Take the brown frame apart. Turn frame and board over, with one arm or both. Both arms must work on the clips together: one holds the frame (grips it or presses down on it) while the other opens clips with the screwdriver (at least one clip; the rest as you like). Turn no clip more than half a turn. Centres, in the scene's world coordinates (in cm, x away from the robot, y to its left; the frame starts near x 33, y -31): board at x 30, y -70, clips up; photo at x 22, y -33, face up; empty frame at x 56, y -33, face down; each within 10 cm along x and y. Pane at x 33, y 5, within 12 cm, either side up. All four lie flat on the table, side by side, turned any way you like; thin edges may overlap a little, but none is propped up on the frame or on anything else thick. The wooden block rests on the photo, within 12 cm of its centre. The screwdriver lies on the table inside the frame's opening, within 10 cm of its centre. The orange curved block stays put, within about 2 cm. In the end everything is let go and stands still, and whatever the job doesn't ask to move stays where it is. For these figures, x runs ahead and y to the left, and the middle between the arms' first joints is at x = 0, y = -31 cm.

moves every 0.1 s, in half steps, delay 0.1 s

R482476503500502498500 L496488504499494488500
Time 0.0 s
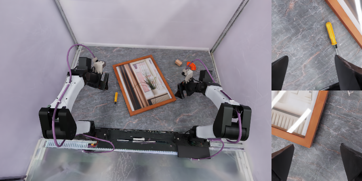C561 R570707364449572547578517560084 L445693367532585543591486461084

R462454504502506498500 L492476508501490478500
R456442505502506498500 L495472510500488472500
R437444514506508498492 L501464510502488468494
R427456524510512497492 L509458512502490464494
R413474527508514496494 L511454511502490462495
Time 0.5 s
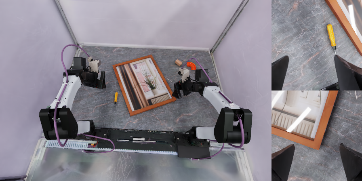C561 R561703363451574546579516559077 L442691368537581545592476469078

R434476530510514497500 L511458509502494468500
R438478534512518497494 L513460509502494468500
R434482538512522499494 L513460509502494466500
R414484537514520497500 L509458512502490464500
R428484536512516499500 L511460509502494468500
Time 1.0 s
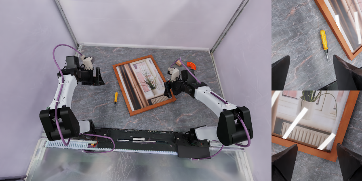C561 R549704363455576547582513556071 L441687370544575549590463475078

R430478542514518501494 L511458511502494468494
R427470548518520501494 L511456511502494466494
R405466552520520503495 L507452514502490462495
R419464547520516503500 L509458512502494468500
R421464547518518505493 L509456512504494468500
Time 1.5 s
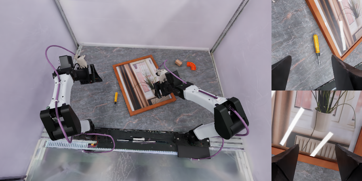C561 R534707364461578549585509552066 L440683371551568553585450483072

R419464549518520503494 L509454513506494466500
R401464548518518503500 L505450516506490464500
R414466541516516505500 L505454516506494470500
R418468539516516505494 L507454516506494468494
R418468539516518505494 L507450516508494465494
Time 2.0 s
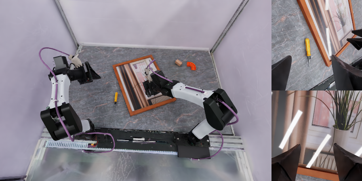C561 R520708367467578554588505547058 L439678373557559557577437490070

R400468540516518505495 L503446518508490463495
R414470531514514505500 L503454516508494469500
R418474529512516503493 L505454514506494470500
R420476529512518501494 L505454512506494468500
R406476530512518501500 L503452512506492464500
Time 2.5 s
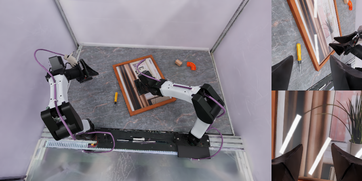C561 R505708371471576559591502542048 L437673375560550563567426495065

R423480521510514501500 L503458510506494468500
R427484516510516499495 L504460508506494468493
R431486518510516499495 L504460506506494466493
R423486523510516499500 L504460506506494466495
R433488516508512500500 L504458504506496470500
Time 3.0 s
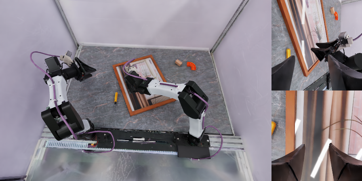C561 R491709373475575562593500538044 L436669378561541568556417500059

R449494511506512500500 L504456502508496473500
R463496510506510500500 L504458500509498477500
R467496510508508502500 L506462498509498479500
R469496510508506502500 L506464498509500481500
R468492508508504502500 L506468498509500483500
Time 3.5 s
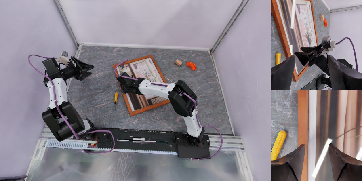C561 R483713374478575562594498535044 L435665380562532572544410503059

R467486512508504504500 L506470496507500486500
R467484510508504504500 L506470496507502488500
R469484510508504504500 L506470496507502488500
R470486508508504504500 L506474494507502488500
R476484507508504504500 L506478494507502490500
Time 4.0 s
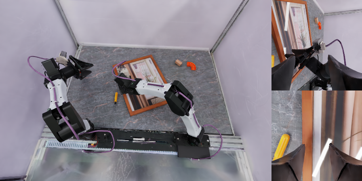C561 R480715375478575562594498535044 L434663381561528574538408503059

R480482507508504504500 L508480492508504494500
R482478507508504504500 L508480492508506496500
R482476507508504504500 L507482490508506498500
R482476507508504504500 L507484490508506498500
R482476507508504504500 L508486492506504500500
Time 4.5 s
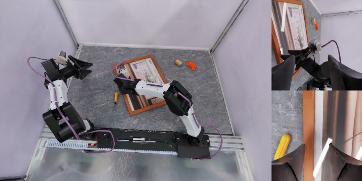C561 R480716375479575563594498534044 L434662381562525574535406503059

R484478507508502504500 L506490494
R490486505 L504498496
R498496502 L502502500
R500498504
hold
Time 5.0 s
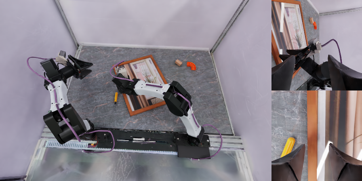C561 R478713375479573565594498533044 L435660380563523574535406499059

hold
hold
hold
hold
hold
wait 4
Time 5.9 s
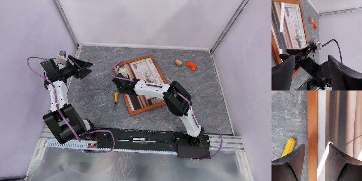C561 R477713376478572566594498533044 L435660380563523574535406499059

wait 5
R498506496
R494510494
R494512492
R491516490
R487518489
R487516489
R487518487
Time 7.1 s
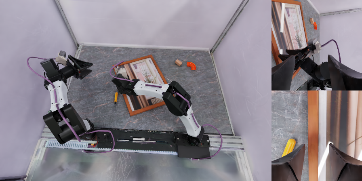C561 R477714375478572566594498533044 L435660380563523574535406500059

R489518489
R491514490
R494518492
R496524492
R498524492
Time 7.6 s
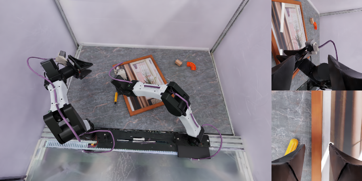C561 R475716375477572566594499533044 L435660380563524574535406500059

R499528490
R501530490
R503528488
R503530488
R503532488
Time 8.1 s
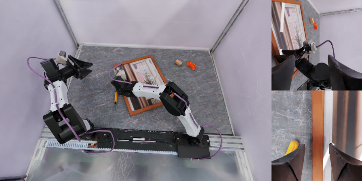C561 R475718375477572566594499533044 L435660380563524574535406500059

R503528490
R503530488
R503532488
R503528488
R505534488
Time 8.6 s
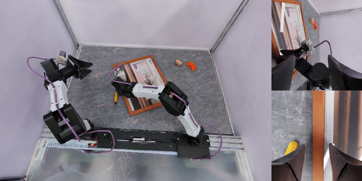C561 R474720376477571566594500533044 L435660380563524574535406500059

R507540488
R509540485496502494500
R509546483496502492500
R511552481494500492500
R513554481494500492500
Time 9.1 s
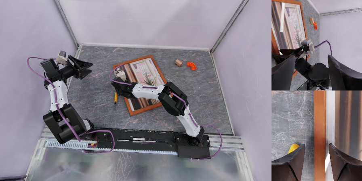C561 R473720376476569568595501533044 L435660380563524574535406500059

R500500500500500500500
R500500500
hold
hold
R500502498500500500460
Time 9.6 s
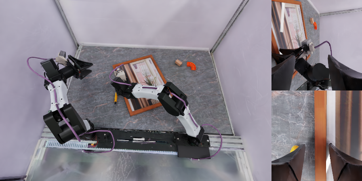C561 R473720377476568569595501532044 L435660380563524574535406500059

R502502498500500498460
R500502498498500500471
R496502496498498502481
R496502496498498502481
R496502496498498502481
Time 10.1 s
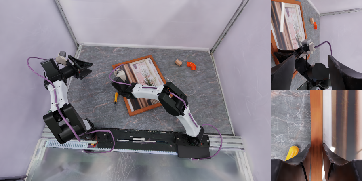C561 R474720377477568569595500532020 L435660380563524574535406500059

R498502496
R498502496
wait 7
R498482498492500502490 L494484504501494486494
R498462500484498503490 L489470511500488472494
R492432500481500513490 L487458513504484464492
R486404503481504521490 L485442515508482463500
R483388509490508529490 L487434513512486467500
R471366512492514535490 L489426511514486471500
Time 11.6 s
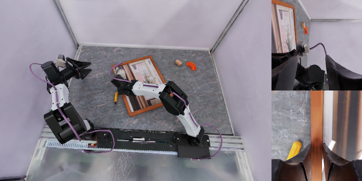C561 R473718375474575561594505533020 L433659382559516579515401508050

R461348512496518540490 L488426509514484471500
R463354516500518538490 L492438504515488479500
R465354520504518538490 L490444505513486481500
R463350518504520540490 L490452505513490491500
R469360520506518536490 L492462502512492497500
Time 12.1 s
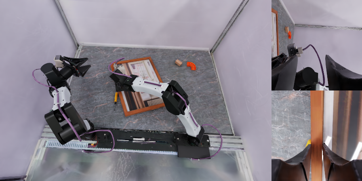C561 R469710375469576557594517528020 L432653384556505583499400507050

R459344518506522540490 L494468500512494501500
R459348518506522540490 L496476498510494503500
R467360518508520534490 L496478498510494503500
R461360514510520535490 L496482498508494506500
R458362508508522536490 L496484498508496506500
